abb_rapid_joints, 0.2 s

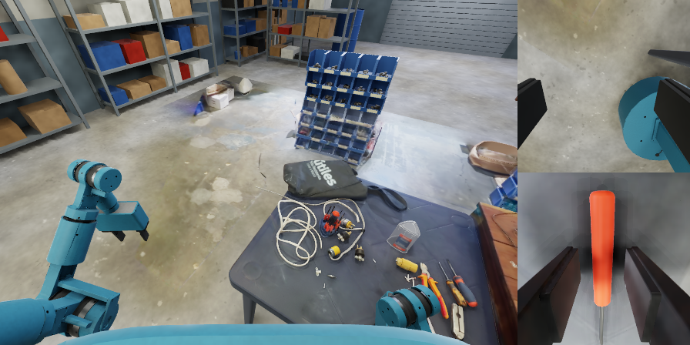R joints 92 -100 70 108 -9 -113 -49, 239 -342 16, 1 0 -100, -91 41 -1, 29. L joints -116 -88 106 -107 -12 129 -21, 478 415 181, 5 -2 -100, 0 -100 2, 72. Torso joints 197. Base. Camera 59 2 823, 75 0 -66, 0 -100 0
T_ROB_R: MoveAbsJ [92.2,-99.8,70.3,108.4,-9.1,-113.0,-49.3], vmax, fine, tool0;
T_ROB_R: g_MoveTo 28.6;
T_ROB_L: MoveAbsJ [-116.3,-87.8,105.7,-107.4,-11.9,128.7,-21.3], vmax, fine, tool0;
T_ROB_L: g_MoveTo 72.0;
Set_torso [196.7];
Set_base [0.0,0.0,0.0];

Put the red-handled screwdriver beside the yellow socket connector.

T_ROB_R: MoveAbsJ [92.2,-98.8,69.3,108.3,-7.7,-112.6,-47.5], vmax, fine, tool0;
T_ROB_R: g_MoveTo 27.6;
